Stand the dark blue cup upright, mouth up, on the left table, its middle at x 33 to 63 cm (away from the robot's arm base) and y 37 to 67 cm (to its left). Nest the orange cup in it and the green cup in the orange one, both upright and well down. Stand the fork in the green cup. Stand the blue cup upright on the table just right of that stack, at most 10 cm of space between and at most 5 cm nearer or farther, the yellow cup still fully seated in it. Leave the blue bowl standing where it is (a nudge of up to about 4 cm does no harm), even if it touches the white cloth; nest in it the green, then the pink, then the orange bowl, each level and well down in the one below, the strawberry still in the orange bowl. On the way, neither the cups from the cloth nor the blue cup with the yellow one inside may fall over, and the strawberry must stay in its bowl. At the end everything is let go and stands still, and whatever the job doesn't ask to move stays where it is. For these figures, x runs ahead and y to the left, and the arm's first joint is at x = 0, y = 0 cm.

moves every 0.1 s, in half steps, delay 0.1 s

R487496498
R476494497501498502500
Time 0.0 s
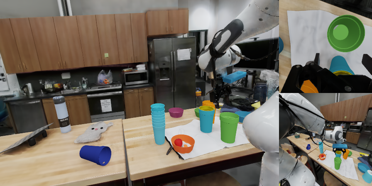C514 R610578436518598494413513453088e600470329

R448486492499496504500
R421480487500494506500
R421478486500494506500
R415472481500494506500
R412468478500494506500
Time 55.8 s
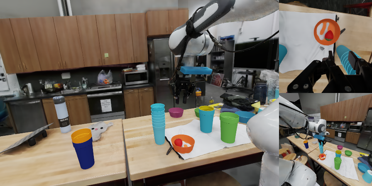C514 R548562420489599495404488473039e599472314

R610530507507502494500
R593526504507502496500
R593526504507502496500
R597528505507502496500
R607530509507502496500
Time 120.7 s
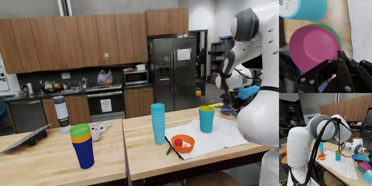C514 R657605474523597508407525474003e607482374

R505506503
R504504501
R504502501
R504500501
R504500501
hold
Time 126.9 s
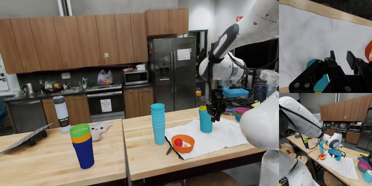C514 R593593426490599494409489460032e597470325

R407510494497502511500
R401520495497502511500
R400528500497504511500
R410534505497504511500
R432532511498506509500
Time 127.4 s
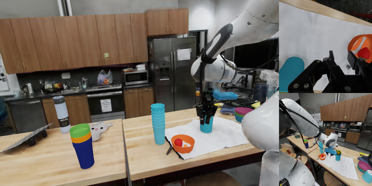C514 R576594423483598491411481458036e597470326

R444532516500506506500
R451530518500506506500
R454528520499506504500
R458524521501506504500
R463522523501506504500
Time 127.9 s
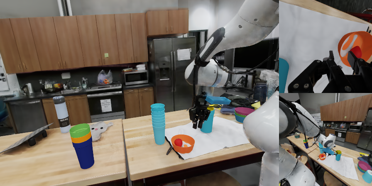C514 R567598422480597489413477457036e596470330

R467518524501506504500
R470516525501506504500
R472514527503506503500
R470514527503506503500
R472514525503506503500
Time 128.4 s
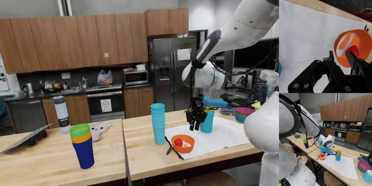C514 R563601422478597488413475457036e595469333

R476512526
R483510526
R486508525
R489506526
R488506524
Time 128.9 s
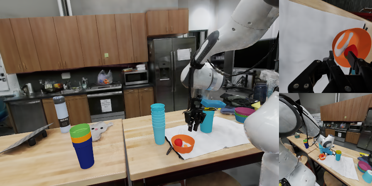C514 R561601422477597488413474458036e595470334

R490506522
R494506514
R498504509
hold
hold
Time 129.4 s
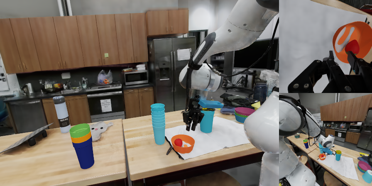C514 R560602425476597490413474459036e594470337

hold
R503498497
R503498497
R503498497
R503498497
R501498498
R501498498
R501498496
R501498496
R501498496
R501498496
R501500496
R503500495
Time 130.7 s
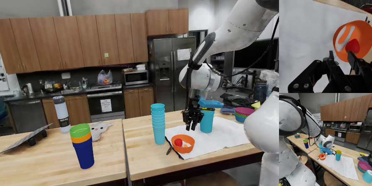C514 R560602425476597490412474459036e594470337

R503500495
hold
hold
hold
R501514496
R502526493
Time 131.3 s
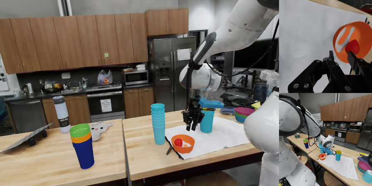C514 R560602425476597490412474459036e594470337

R500540492
R496546495
R493548498
R490544503
R489538505
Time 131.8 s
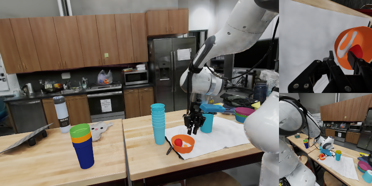C514 R561607422477597490412475461036e593470338

R487534506
R487532506
R487532506
R487532506
R489526505501494502493
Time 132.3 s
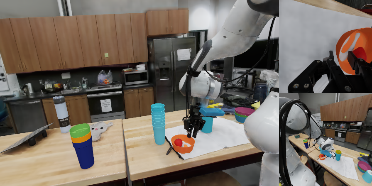C514 R560611422477597490412475461036e592470342

R490520507501494502493
R492514507500496500495
R490512509
R491510511
R491510511
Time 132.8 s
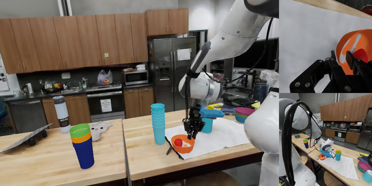C514 R560613421477597489412474460029e592470344

R493510510
R495506510
R498504509
R500500506
R501500504501500502471
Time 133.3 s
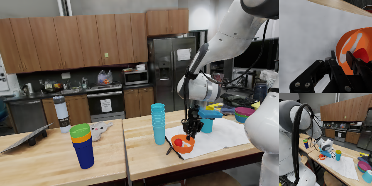C514 R558614422477597489412475459030e591471346

R502498501501500502471
R502498499501500502473
R501498498500500500484
R499498498500500500494
hold
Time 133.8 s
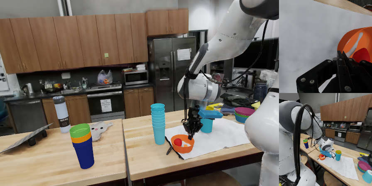C514 R559614423476597489413474459003e591471346

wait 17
R501500496
R501500496
R501500496
hold
hold
hold
hold
R500488500
R500476500
R512446505
R522422510
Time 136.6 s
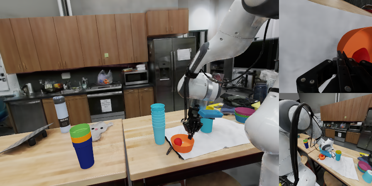C514 R558613422476597489413474459003e592470344

R547394524
R564378535502502499498
R584372544
R594372550500504500498
R601378552499504498498
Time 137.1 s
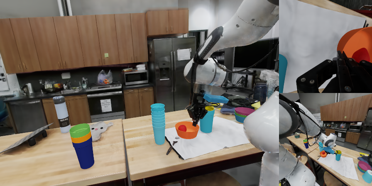C514 R567594426476596489412474460003e596470331

R601382554499504498498
R607398559
R610410562499502498498
R608440562
R603464562
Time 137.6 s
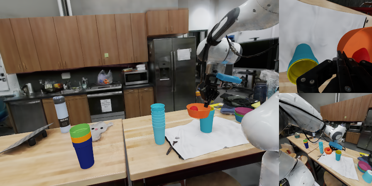C514 R586573434475597492410474464003e599470326

R599484561498498499498
R571500550495496497498
R571506552495496497498
R576508555495496497498
R590508559
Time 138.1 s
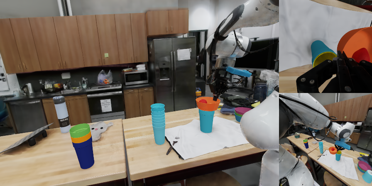C514 R600568440475596493410474466003e600470331

R580508552
R582508553497498497498
R585508556
R594506558
R580506552498496499498
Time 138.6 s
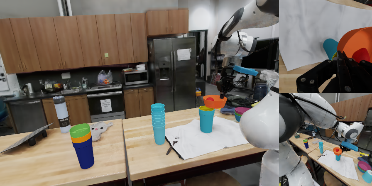C514 R614568447475597493409474468003e601470340

R582508553496498499498
R583510557
R591512561
R574512555
R575518557498498501498
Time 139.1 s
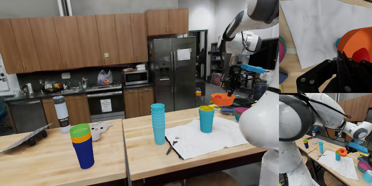C514 R629568453476597493408475469003e602472349

R578522561
R587526562499498502498
R572524554
R574532555499498502498
R577536557
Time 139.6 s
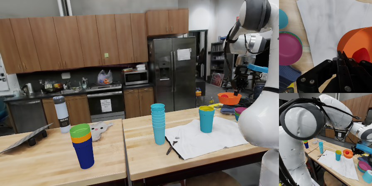C514 R642570459476597493408475471003e605475360

R584540561499498502498
R571536552
R574540555
R579542556499498502498
R586546560
